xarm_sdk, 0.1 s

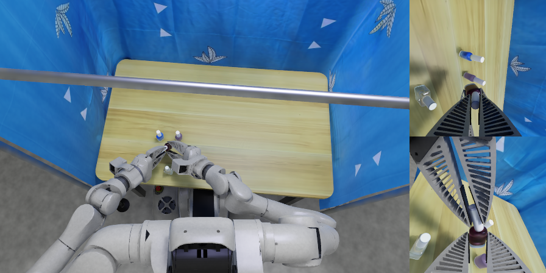R 370 134 106, 54 63 -56, 79 -17 59, 31. L 345 161 141, 65 -43 -62, 65 -12 75, 15. Camera -5 -8 1299, 33 0 -94, 0 -100 0
right.set_servo_cartesian([369.9, 134.1, 105.8, 133.6, -36.0, 109.7])
right.set_gripper_position(220)
left.set_servo_cartesian([344.9, 161.2, 140.6, 129.6, 11.8, 65.9])
left.set_gripper_position(106)

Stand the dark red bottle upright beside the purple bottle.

right.set_servo_cartesian([374.2, 128.6, 101.5, 133.9, -35.1, 108.8])
right.set_gripper_position(0)
left.set_servo_cartesian([343.0, 160.3, 143.6, 129.6, 12.3, 65.7])
left.set_gripper_position(0)
